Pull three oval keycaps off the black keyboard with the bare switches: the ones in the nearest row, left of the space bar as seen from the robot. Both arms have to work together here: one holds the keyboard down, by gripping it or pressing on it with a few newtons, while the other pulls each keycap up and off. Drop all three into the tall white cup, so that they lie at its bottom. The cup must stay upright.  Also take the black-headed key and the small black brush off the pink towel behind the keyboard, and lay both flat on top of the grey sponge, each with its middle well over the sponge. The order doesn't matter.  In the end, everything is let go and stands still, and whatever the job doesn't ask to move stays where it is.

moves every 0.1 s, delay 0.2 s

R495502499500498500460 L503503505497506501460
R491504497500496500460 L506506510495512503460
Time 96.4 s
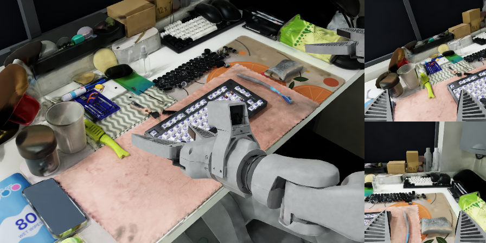C542 R590633480442536573579499562119e712585374 L489634392441537571581530551119e606596278

R491503497500496500460 L504503510496511503460e466510477
R490503497500496500460 L503503509496509502460e463509477
R487505497500494500460e497508502 L504505508494510501465
R486506496500493500460e496509502 L504503509495510501490
R491504499500496500473 L503501508496508501500
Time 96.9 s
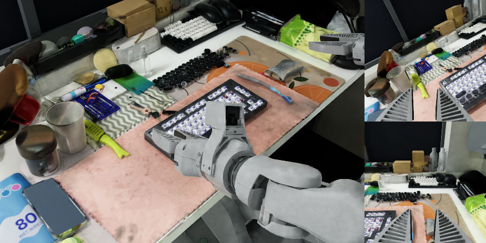C542 R586634478438536569574499567034e712587377 L491637395452542577587536535035e595600272

R491504499500496500494 L502502506496507500500
R487505496500494500500 L501502506495507499500
R486506496500494500500 L502501507494508499500
R487505497500494501500 L501500507495508500500
R486505496500494501500 L499500506495508500500
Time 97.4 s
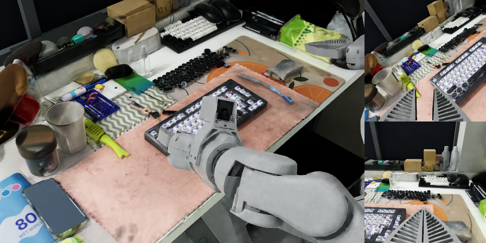C542 R580637476431536563568499574000e711590380 L493640399464550579591537518029e581607270

R486504496500494500500 L500502506494508499500
R485505495500494500500e497509508 L500502507494507499500
R487506496500494500500e496509507 L499502506494507499500
R487505496500494500500 L497502504494507499500
R487505496500494500500 L498502505494507499500
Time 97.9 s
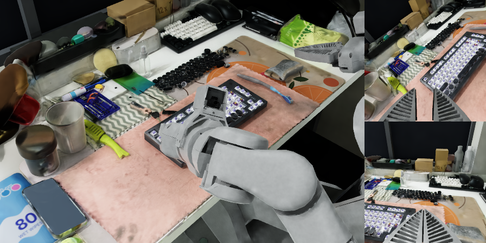C542 R573640474425536556559500580000e711593385 L494641402476558578593536501029e561613271

R486506495500494500500 L499502505493507499500e446489501
R486506495500494501500 L499502504493507499500e446482499
R486506495500494501500 L497502503493507499500
R486505496500494500500 L497503504493507498500
R485504495500493500500 L497502504494506498500
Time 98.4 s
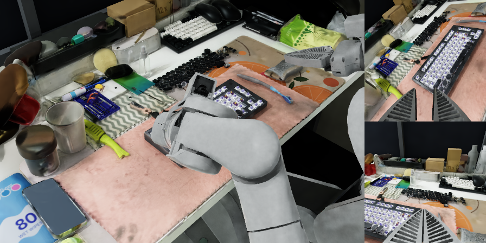C542 R567643472420535548551500586000e710597391 L495643404488568572594532485029e537610273

R486505494499493500500 L498502504494506498500e459474505
R486506495499494501500 L500502504493507498500e458468505
R486506495500494500500 L494502502492506499500
R486504496500494500500 L497502503493507498500
R486504495500494501500 L497502504494507498500
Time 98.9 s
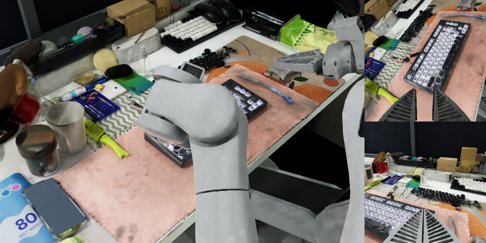C542 R560645470415535539541500591000e708600398 L495644406500576565592525471029e517600277

R486506495500494500500 L498502504494507498500e470468512
R486504496500494500500 L499501505494507498500e470462512
R486505495500494500500 L495502503493506499500
R487505496500494501500 L495501504493506499500
R486504496500494501500 L496499505494507499500
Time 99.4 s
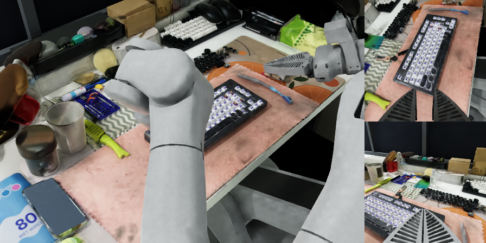C542 R554648468411535530531499595000e705603405 L496647408513583555589515457029e503587283

R485503497500494500500 L495498506494507499500e478463519
R485503496500494500500 L496498506494507499500e479461521
R487505496500494500500 L489497506495506501500
R487504497500494501500 L492495508495506500500
R486503497500494501500 L495495509495506500500
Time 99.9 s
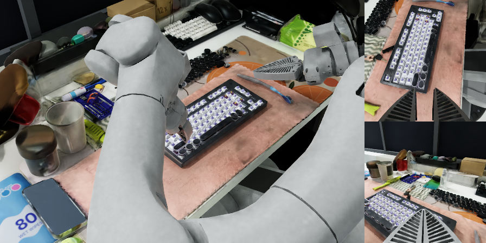C542 R547651465408535520521500598000e702605413 L498650409523588541584503445029e491573294

R485502497500494501500 L491491513496506501500
R486502497500494501500 L494493513496506500500e485489528
R486502498500494501500 L496493515497507501500e486486529
R486502498500494500500 L495492515496507502500
R485501499501494501500 L496494515496507502500
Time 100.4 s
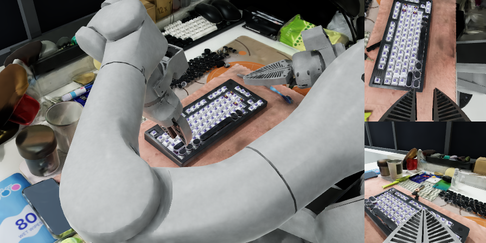C542 R541654463407534510511500599000e697609419 L499653410531592526576493436029e484568308

R486503498501494501500 L495492517497506502500
R486502499501494501500 L498494517496506504500
R486502499501494501500 L501496517496506505500
R486502499501495501500 L501496518496506506500
R486502499501495500500 L502500515496505506500
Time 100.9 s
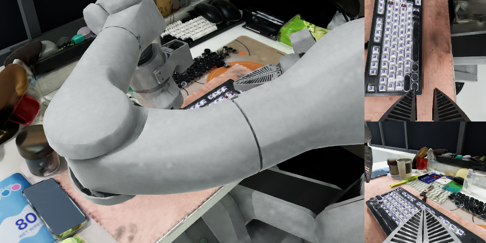C542 R534656460406534499500501600000e691612425 L500656414531594511568486428029e478560324

R486503498501495500500 L502500515497504507500
R487506499501495500500 L505504511496503508500
R488507499500495501500 L506505511496502509500e503485535
R488506499500495501500 L507505511497502509500e505484534
R492502500501497501500 L503499510499502506500
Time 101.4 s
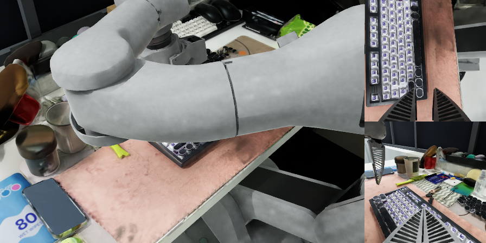C542 R528660458406534491490501600000e684616429 L503659419521598500565487425029e477555340

R493502501 L505501507500500504500
R494506498 L505506504501498506500
R494507498 L506508503501498506500e504495515
R494506498 L506507504500498506500e504493516
R494505497 L502502507501498506500
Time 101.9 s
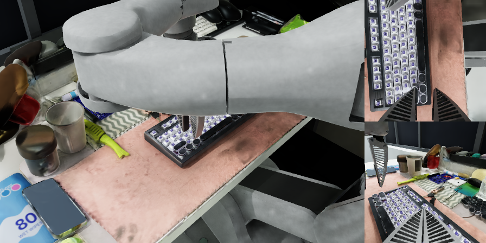C542 R524663458407534488487500599000e680619430 L505661422510600499566493425029e479552350

R494504497 L505504504501498505500
R496503499 L505504501
R498502500 L498500504
R498502498 L500504502
R498502497 L501506501
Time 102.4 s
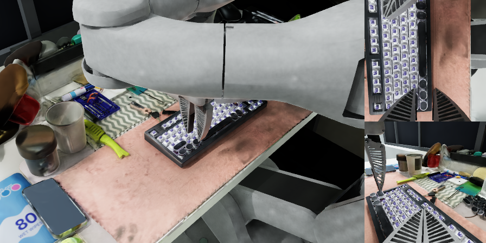C542 R522665458407533488487500599000e677621429 L507663424502600501568499427029e480549357

R498502498 L501506500
R499502499 L500505500500499501500e503495506
R499502499 L500505501e503494507
R498502498 L499502505
R498502498 L501504503
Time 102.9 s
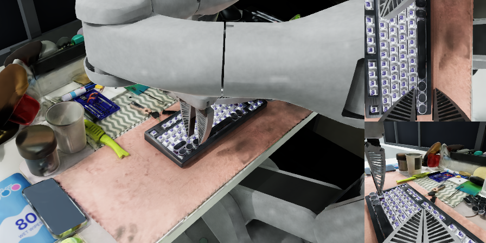C542 R522666457407533488487500599000e677622429 L508666424501600500569499428029e481549358

R498502498 L502506501500500501500
R499502498 L502506500
R499502498 L502506499
R498503498 L501506499e503494506
R498502498 L501505499e503491507
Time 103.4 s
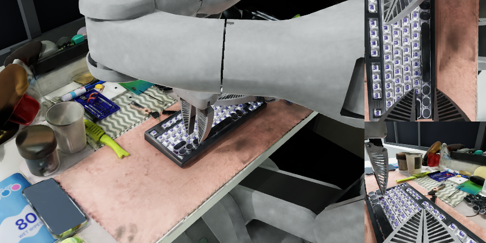C542 R521667457407533488487500599000e676622429 L508667426500600502569501428029e482548360

R499500498 L499499505
R500500498 L500499502
R500501498
R500501498
hold
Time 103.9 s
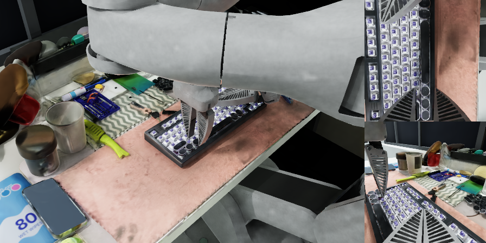C542 R521667457406533488487500599000e676622429 L508669426500600501569501428029e482547362

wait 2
R500502499 L500502500
R500504500 L500503500
R500505500 L500504500
R500505500 L501504500e503493505
R500504500 L501504500e504490506
R500503501 L498499505
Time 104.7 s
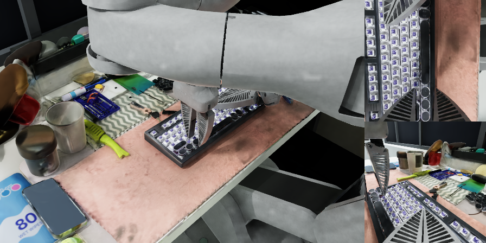C542 R521669456407533488487500599000e675623428 L508670425500600500569500428029e482547362

R499503501 L498501503
R499504501 L500503501
R500504501 L500503501e505489507
R500504501 L500504500e506487508
R500505500 L497498507
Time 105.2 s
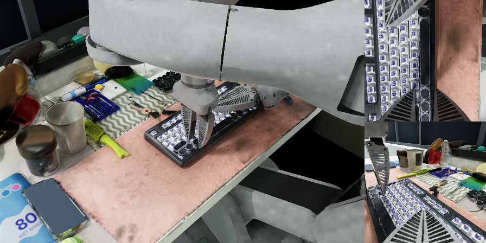C542 R521671456407533488487500599000e675623427 L508672425500600500569500428029e483544363

R500505500 L499499503
R501505500
R501505500 Le503494504
R501505500 Le503494504
R502505500 L499497504
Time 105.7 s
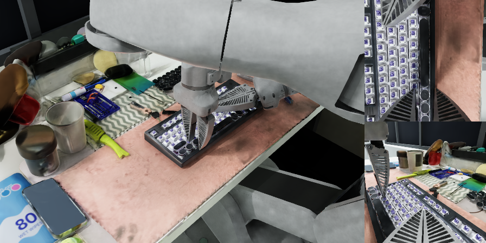C542 R521671456406532488487500599000e674624427 L508672425500600500569500428029e485541365

R502505501
R502505501
R502505500
R502505500
R502505501
R501504501
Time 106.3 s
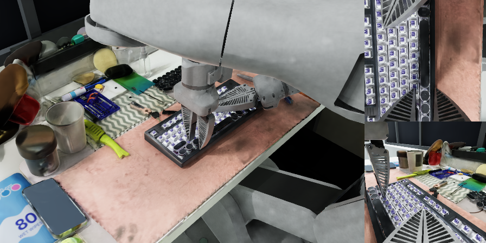C542 R520671456406532488487500599000e674624427 L508672426500600501569501428029e485540365

R501504500
R502504500
R502505501
R502504501 L500500500500500500495
R502504500 L500500500500500500495
R502504500 L500501500500500500490
R502504501 L500501500500500500490
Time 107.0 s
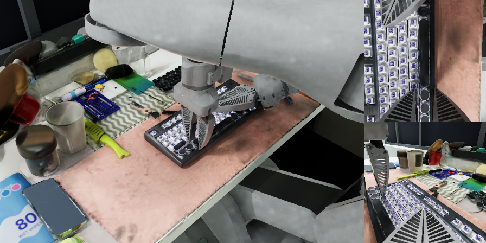C542 R520671456406532487487500599000e674624427 L508672426500600501569501428026e485540365

R502504501 L500500500500500500490
R501504500 L500500500500500500493
R501504500 L500500500500500500493
R502504501 L500500500500500500495
R502504501 L500500500500500500495
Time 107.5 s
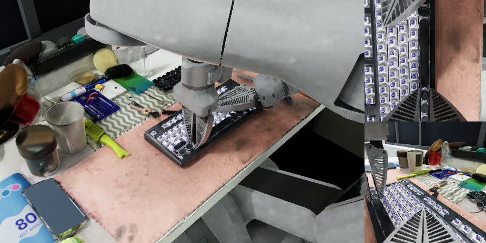C542 R520671456406532487487500599000e674624427 L508672426500600501569501428014e485540365

R502504500 L500497500500500500505
R502504500 L500495500
R501504501 L500489500
R502504501 L500485500e506480502
R502504500 L499489500e507479504
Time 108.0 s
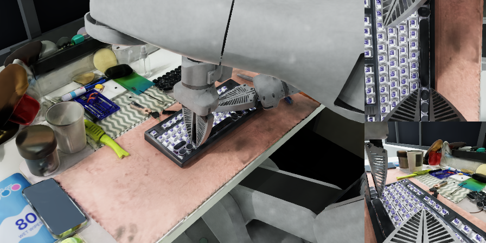C542 R520671456406532487487500599000e674624427 L508671426500600501569501428014e485539365

R502504500 L497487505
R502504501 L494485505
R502504501 L494485502
R502504500 L493485502e506481498
R502504500 L493485502e507479499
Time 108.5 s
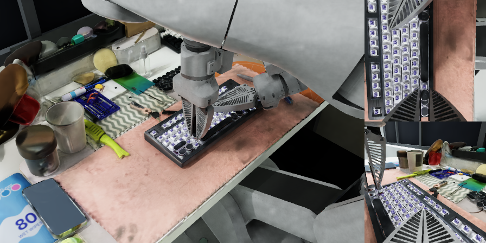C542 R520671456406532487487499599000e674624427 L508665425500600500569500428014e487531365

R502504501 L493482506
R502504501 L490487504501501502500
R502504500 L486492502501502502500
R502504500 L485494502501502502500
R502504501 L485494503502502502500
